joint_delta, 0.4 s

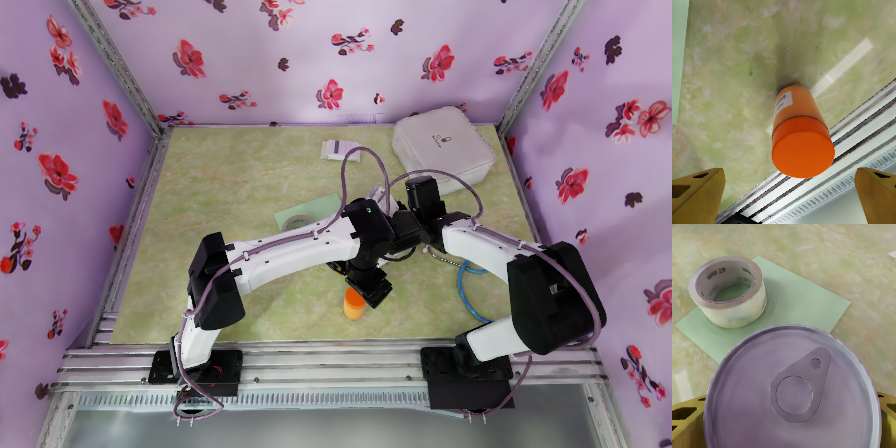R joints 20 86 43 -4 -29 -27, 323 -97 103, 39 67 -63, 87 -50 0, 73. L joints -68 118 112 -84 1 -22, 146 -57 141, -2 2 -100, -72 -69 0, 79. Camera -106 -6 843, 50 -1 -87, -1 -100 0

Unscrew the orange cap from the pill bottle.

R556588535552497510460 L475493520478494451501
